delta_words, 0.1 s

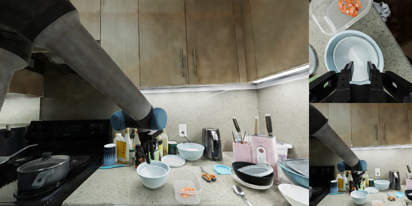R -28 242 599, 15 97 19, -58 24 -78, 28. Camera 398, 0 -7 100, 100 3 0

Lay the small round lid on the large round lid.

R right 2 up 7 away 1 tipaway 0 open 1
